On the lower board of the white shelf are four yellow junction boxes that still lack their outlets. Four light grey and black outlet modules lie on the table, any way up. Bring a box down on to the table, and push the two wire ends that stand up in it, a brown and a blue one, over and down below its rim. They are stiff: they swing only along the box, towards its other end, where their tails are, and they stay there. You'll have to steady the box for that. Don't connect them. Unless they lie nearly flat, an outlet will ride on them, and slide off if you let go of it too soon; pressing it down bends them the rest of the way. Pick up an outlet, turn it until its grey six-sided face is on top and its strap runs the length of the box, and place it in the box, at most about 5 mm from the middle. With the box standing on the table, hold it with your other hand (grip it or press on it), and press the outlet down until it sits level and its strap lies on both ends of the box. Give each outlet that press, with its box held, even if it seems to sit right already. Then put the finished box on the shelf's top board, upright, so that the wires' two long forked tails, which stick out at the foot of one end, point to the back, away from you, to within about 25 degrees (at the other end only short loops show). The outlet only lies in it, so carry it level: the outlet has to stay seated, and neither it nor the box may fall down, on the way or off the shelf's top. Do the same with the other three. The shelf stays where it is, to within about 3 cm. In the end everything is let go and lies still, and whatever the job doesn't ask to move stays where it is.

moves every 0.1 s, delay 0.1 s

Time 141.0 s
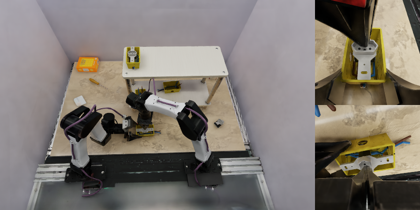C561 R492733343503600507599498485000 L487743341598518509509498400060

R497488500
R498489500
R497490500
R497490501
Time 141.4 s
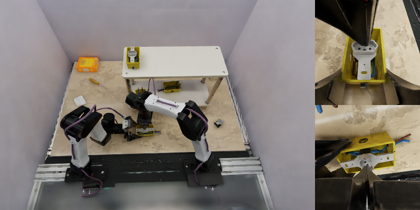C561 R492733343503600507599498485000 L487743341598518509509498400060

R497491501
R498494500
R500497499
hold
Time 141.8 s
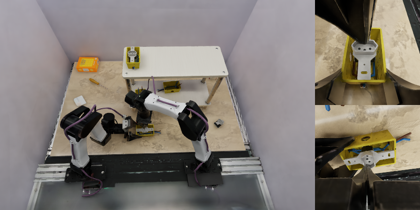C561 R491730344503600507599499485000 L487743341598518509509498400060

hold
hold
hold
R508499508505499501540
R516498516509498501540
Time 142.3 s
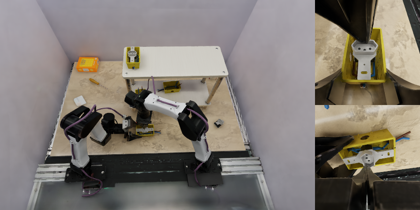C561 R491730343503600507599498485003 L487743341598518509509498400060

R519496521516496501539
R519492525522494502509
R515488530527493503505
R514487533529492503500
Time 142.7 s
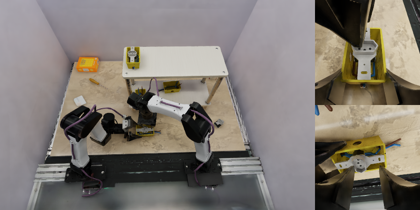C561 R496730345504598518599498489044 L487743341598518509509498400060

R514487535530492503500
R513488536530492502500
R513487536530492502500
R511485537531493502500
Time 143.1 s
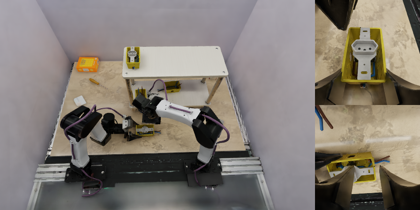C561 R501728351501592540600501496045 L487743341598518509509498400060

R512484537531493502500
R512483538531494502500
R513482538531494501500
R514481539532495501500
